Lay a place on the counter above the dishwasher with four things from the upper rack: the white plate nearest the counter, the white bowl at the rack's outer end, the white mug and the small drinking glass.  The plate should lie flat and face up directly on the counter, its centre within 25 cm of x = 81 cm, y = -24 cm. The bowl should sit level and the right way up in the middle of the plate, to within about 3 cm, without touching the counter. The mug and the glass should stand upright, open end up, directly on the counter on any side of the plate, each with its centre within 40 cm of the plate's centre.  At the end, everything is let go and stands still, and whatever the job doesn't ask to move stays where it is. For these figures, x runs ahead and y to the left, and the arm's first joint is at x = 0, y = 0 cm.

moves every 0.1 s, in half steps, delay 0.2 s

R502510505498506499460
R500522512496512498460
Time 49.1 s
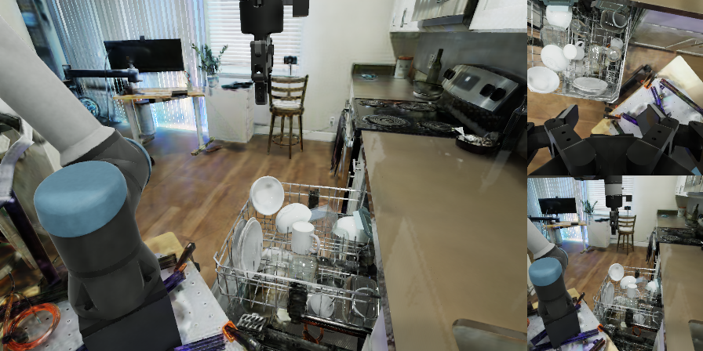C529 R499532379504600502490502400085

R501552528493528496460
R501576539491540495460
R502610558486558492469
R505626566484568491480
R503640573480574491494
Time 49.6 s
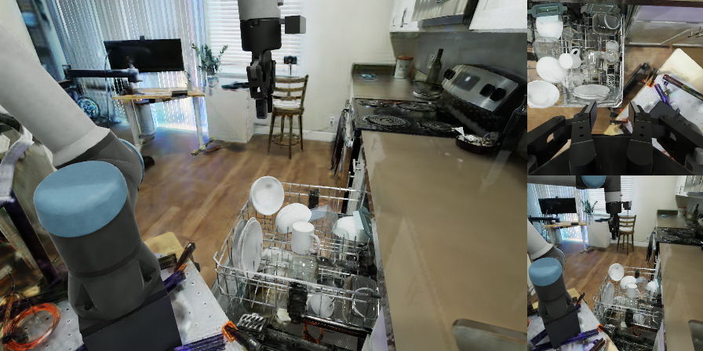C529 R500541384507600496472498404034

R502640572482574492500
R501640573480574491500
R501638573481574489500
R502640572481574489500
R500638571481574489500
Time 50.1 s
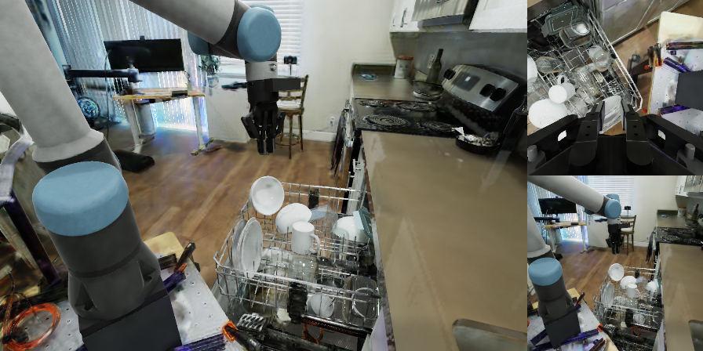C529 R501574402507597476420491440021

R502638572481576489500
R501638573481576489500
R502638572482574490500
R501638573482574490500
R501638573481574489500
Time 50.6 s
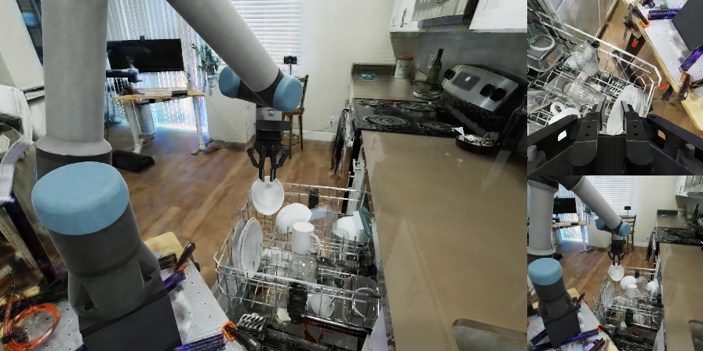C529 R502604419496592461400494496021

R499638572481576489500
R499634568480572491500
R498628565482570492500
R497608555485556494500
R496590545488548493500
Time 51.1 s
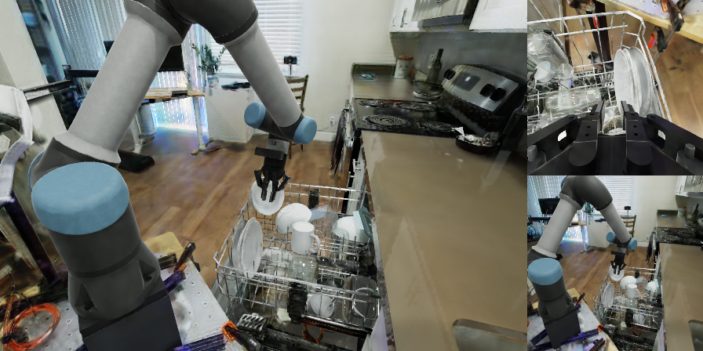C529 R503634435479587455414506551021

R496560528493530496500
R495542518494522499500
R494518506497508501500
R495510502
R496504495
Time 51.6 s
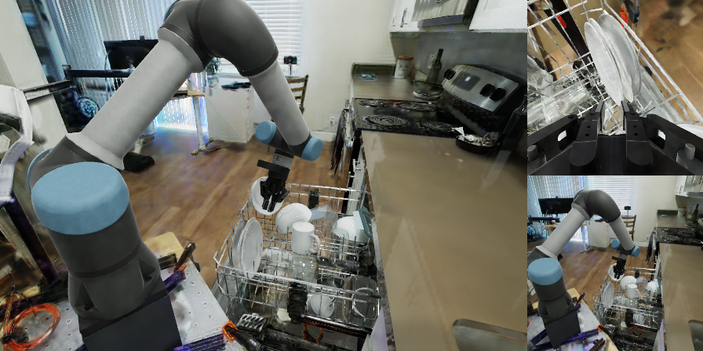C529 R503647442471585457429512570021

R496504495
R496504495
R496504498
R496502498
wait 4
R500508500
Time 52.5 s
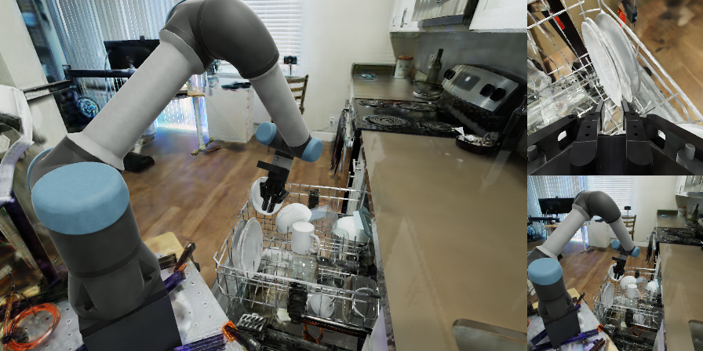C529 R503647442471585456429512570021

R502516501
R503540504
R503558506501500503500
R504576509
R504580509
R501572503
R494560494500500496500
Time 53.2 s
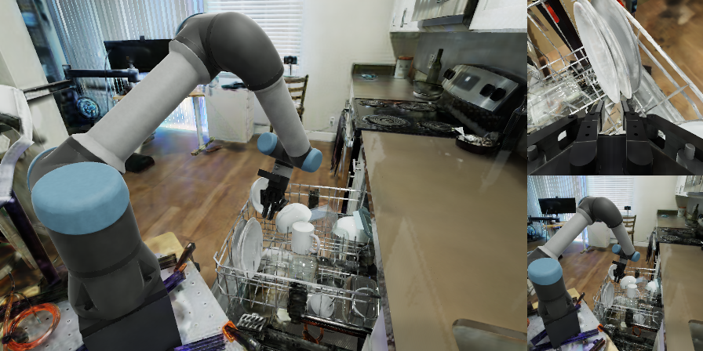C529 R503660443470585456429511570021

R487538486498500495500
R483526481497502494500
R486510481498500499500
R488506480501500503500
R495494479505498512500
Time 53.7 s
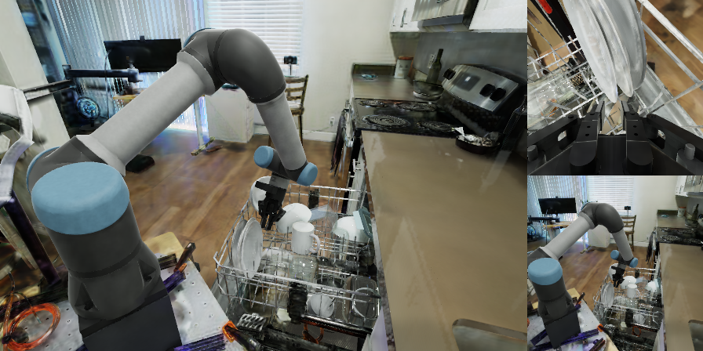C529 R501668441472585456430513570021

R501484478506498517500
R501468478511496522500
R496458477514492524500
R493452476517490523500
R492450473519488520500
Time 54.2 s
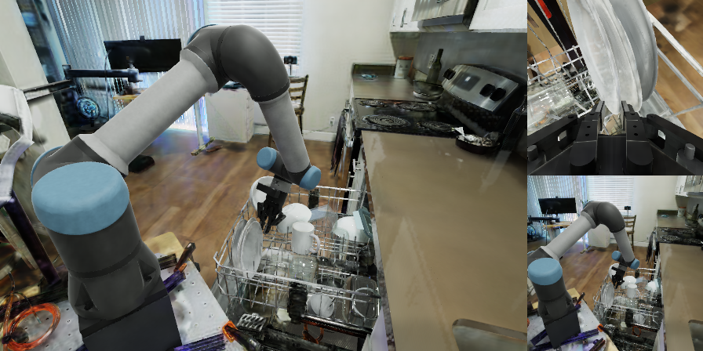C529 R498665435462583459427500568021

R491452467523484513500
R491452463528482506500
R490456460533480502500
R490460456535480499500
R491468454537482495500
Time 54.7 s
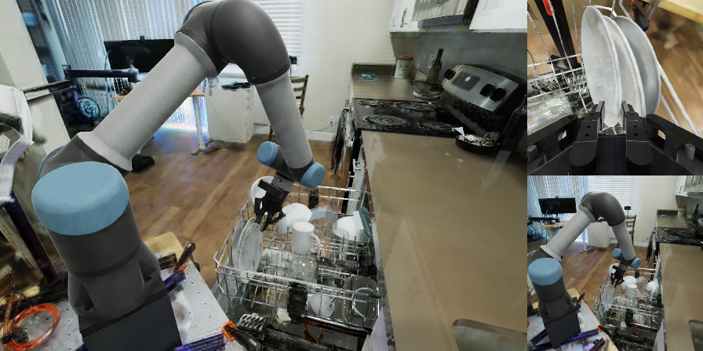C529 R496657428457584468421482559021

R490472451536482492500
R491478454534486492500
R492480457532486492500
R497486469523490495500
R500490479516492495500
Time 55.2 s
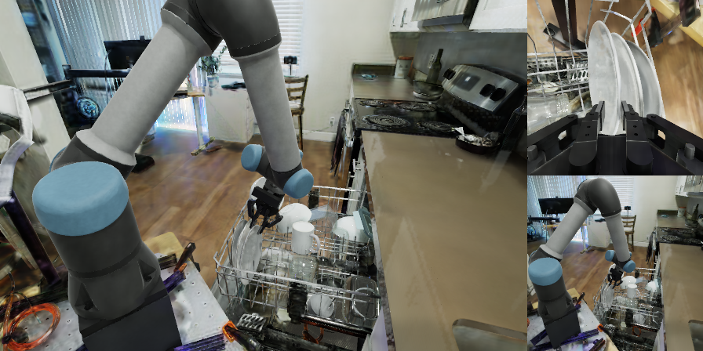C529 R492651417464593488413471539021

R501494494506496497479
R498494499504498497479
R499494502501500498481
R501494503501500498493
R503494504501500498493
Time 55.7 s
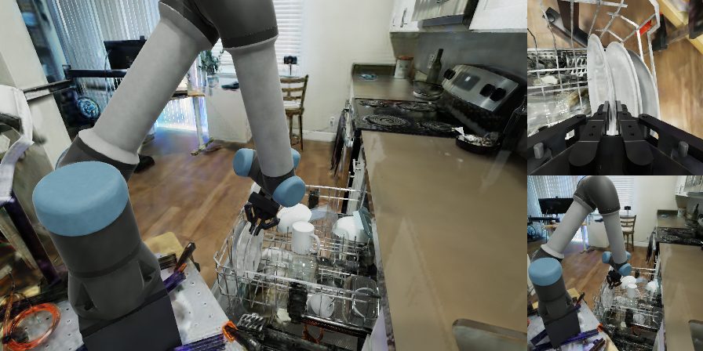C529 R491650414466594493411470534008

R503494504501500498493
R504494502
R505496503
R505496503
R505496503
R504496502
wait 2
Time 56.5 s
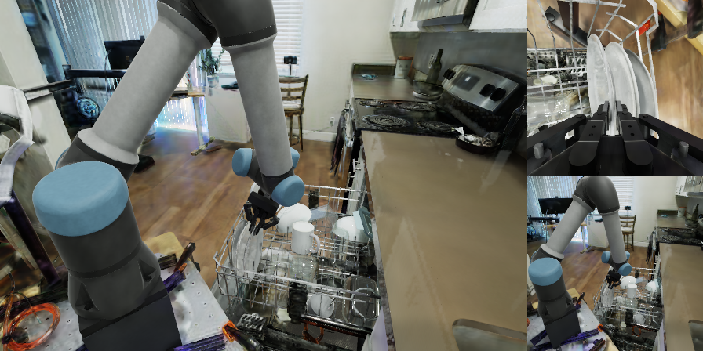C529 R491649414466594493411470534008

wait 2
R503492499
R503484499
R505460498
R505442498
R511416497499500497493
R514404496498500495492
R520386493498498487492
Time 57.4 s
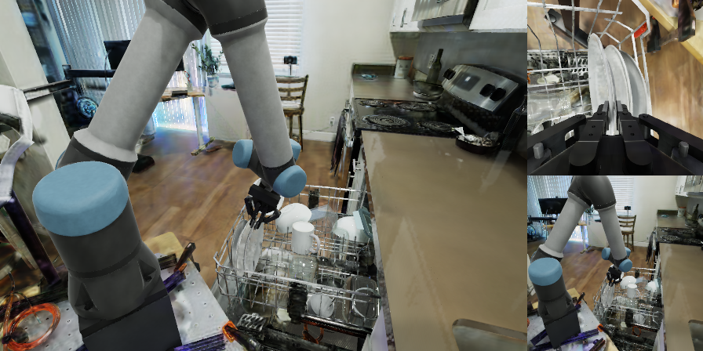C529 R492642414467594494411471534008

R524376493496498482491
R539372499494496469491
R551376507493496462493
R572390519492494452493
R588400528491494445493
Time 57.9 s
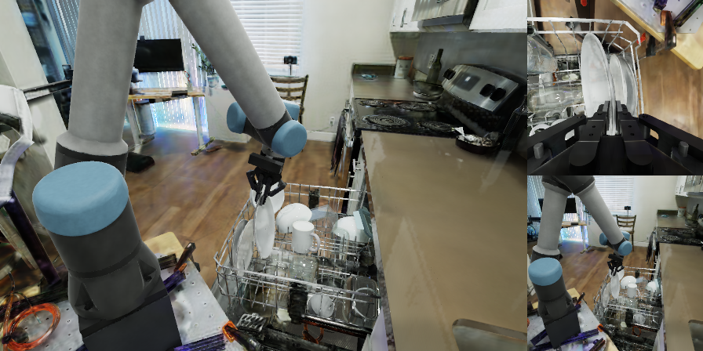C529 R499613414484598490406488533007

R608416541488492434493
R617424549488492430493
R624432552488492427493
R626436553488492430493
R626450553488492434493
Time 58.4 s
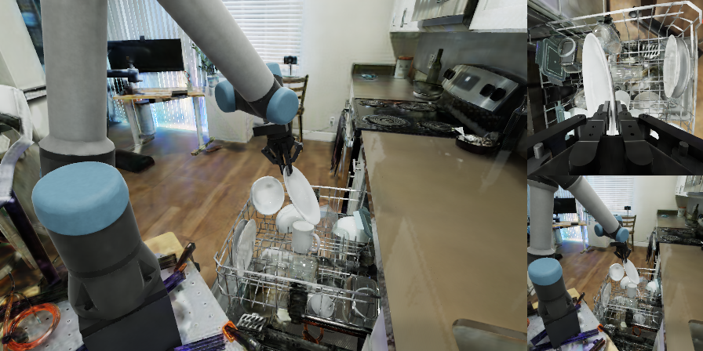C529 R523593423534593483411537527007

R629462553489492441493
R630480551490494451493
R631492552492494457493
R632510550493496467493
R633522548493496471493
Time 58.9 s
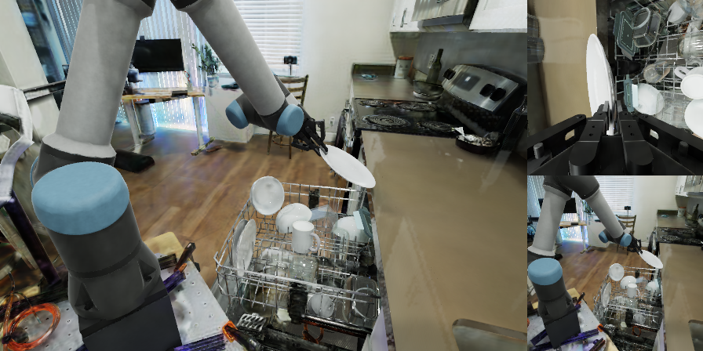C529 R552583435572567480436574519007

R636534547494498478493
R636540547495498479493
R639542547496498482493
R637542546496498482493
R620550539495498484493
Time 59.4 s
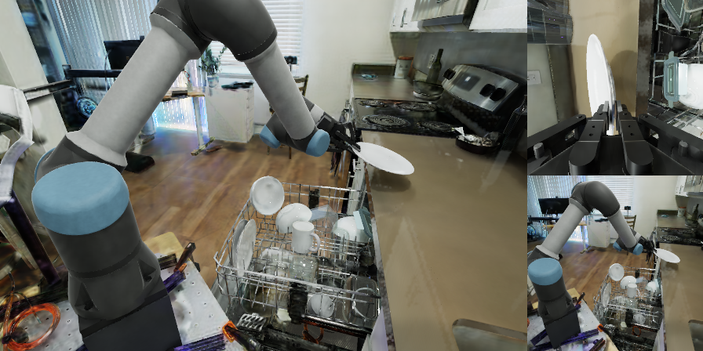C529 R582588446584551480451586515007

R602556534496498486493
R559564517497500494493
R530566507
R504554497
R501542498
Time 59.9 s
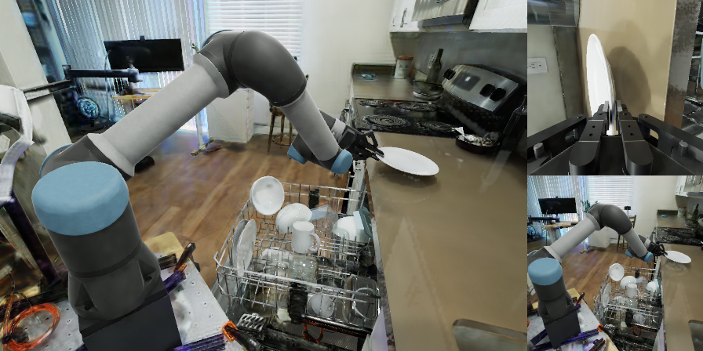C529 R602599453588543480459590513007

R499526497
R501520498
R501512498
R501510498
R499510497
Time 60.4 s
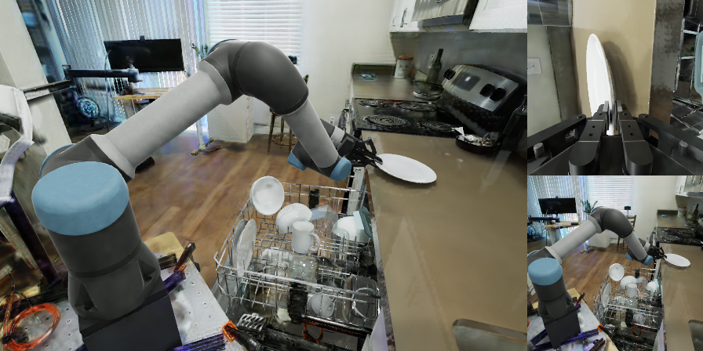C529 R602603453588543480459590513007

R499510497
R499508497
R501506498
R501504498
hold
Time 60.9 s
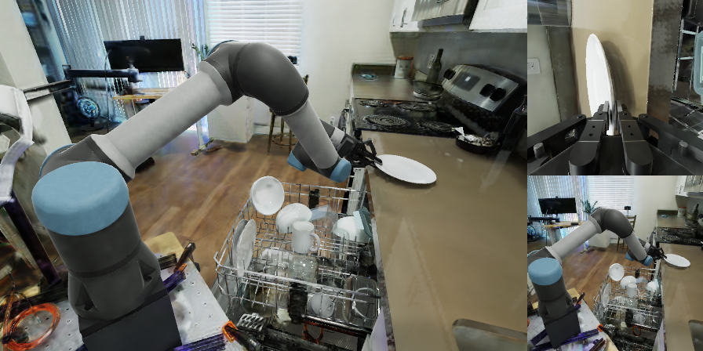C529 R602604453588543480459590513007

hold
hold
R498502499500500500514
R497502501500500500510
R492500502500500500510
R488500505
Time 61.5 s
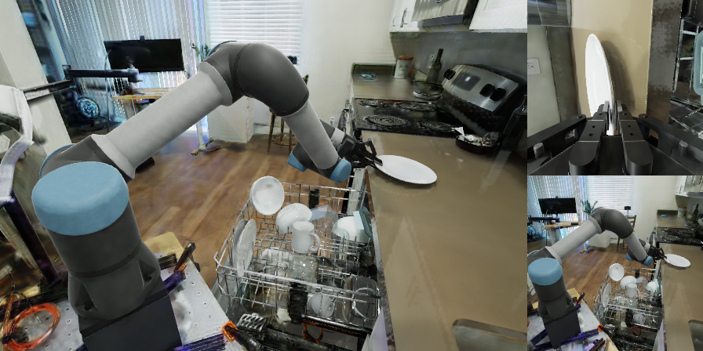C529 R602604453588543480459590513012

R470496509
R458488514502500501500
R431472521509502509500
R414460528514504519500
R394460531525508534500
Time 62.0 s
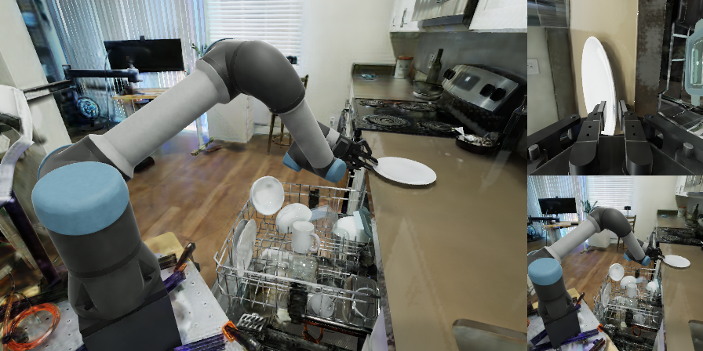C529 R596605454587544479458590513017

R389470532531510542500
R382496531539514553515
R382516531541516559515
R382534528544516565513
R383538529546516566500
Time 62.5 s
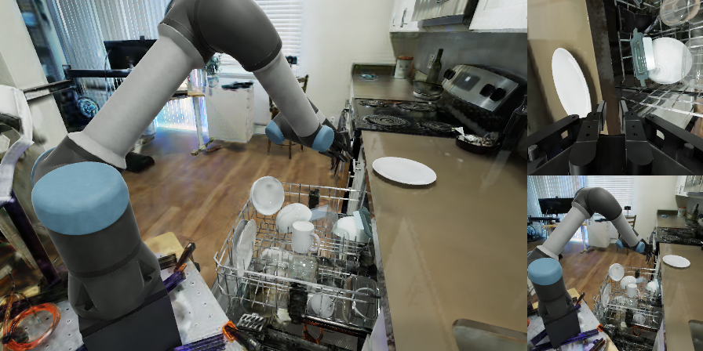C529 R570603461564576487432563536031

R383540527546516566500
R384540528546518566500
R383540527545518568500
R384540528545518568500
R383538527545516568500
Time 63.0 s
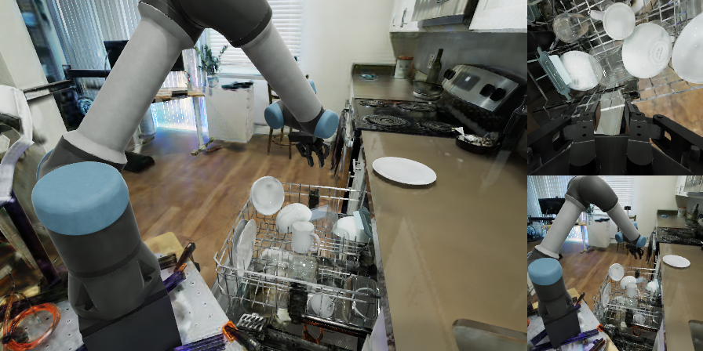C529 R544614467516598513419505559032

R385538526546516566500
R384540525545516568500
R385542526543516567500
R398538524538514560500
R413532521533514552500
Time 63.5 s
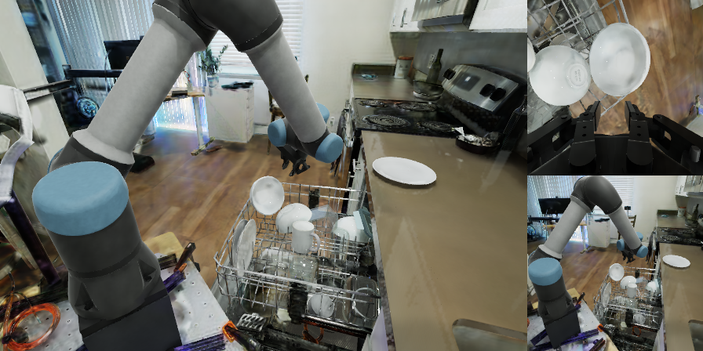C529 R518623473470583547441445559032

R440522513522510535500
R459514507514506524500
R482506504506502510500
R492504502
hold
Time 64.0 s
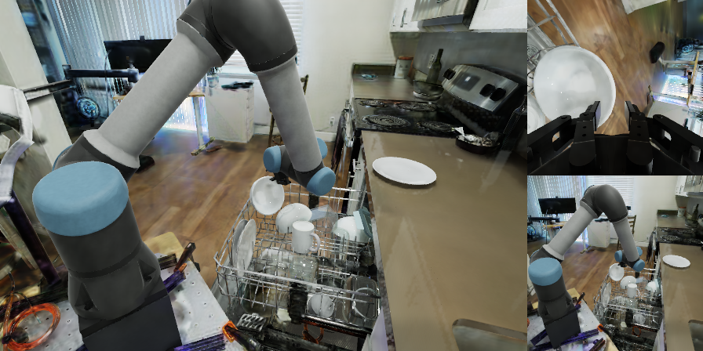C529 R505628476454563562462423551032

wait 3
R495504504
R492510510
R483522523
R475532532
R470538538
R472538539
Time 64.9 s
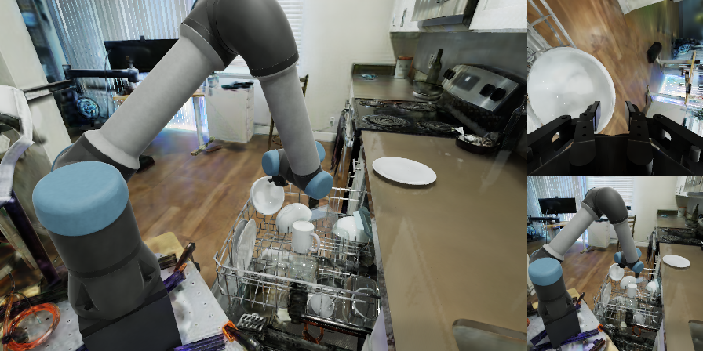C529 R502631479454563562463422551032

R476532535
R479526530
R485518519
R490512515
R494504506501500498487
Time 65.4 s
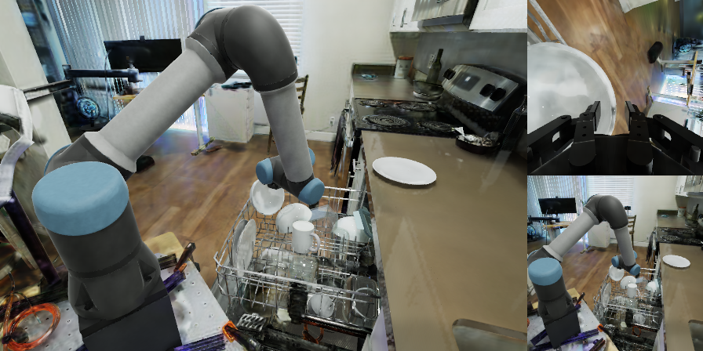C529 R498638485454563562463422551032

R499498502501500498487
R501494498500500500470
R504492497500500500481
R504490497500500500483
R505490498501500498493
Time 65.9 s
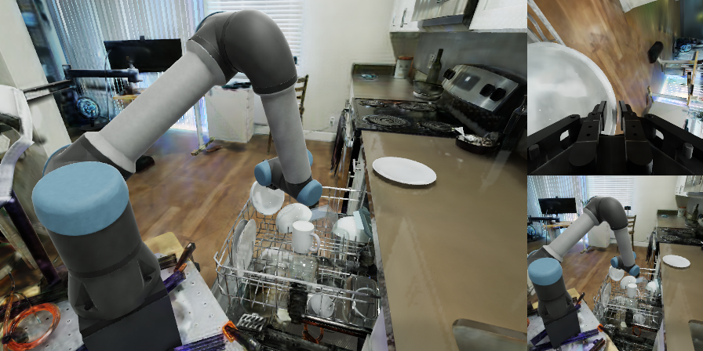C529 R497639486454563562463422551012

R504492500501500498492
R504492502501500498492
R504492502
R504492502
R502494501
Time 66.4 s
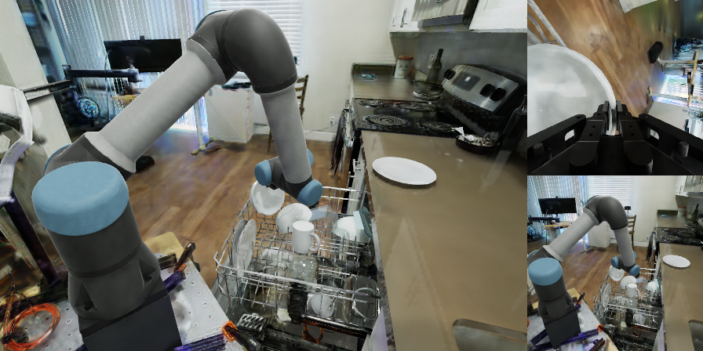C529 R497639485454563562463422551008

R502496501
R502496501
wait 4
R500490500
R500482500
R502458496
R506440494
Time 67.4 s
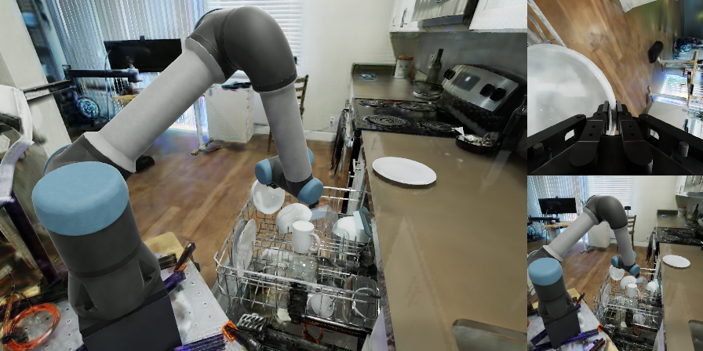C529 R497637485454563562463423551008

R511412488497496496493
R516398484498492492493
R526380478494486485493
R533372473494482483493
R550374468490476476493
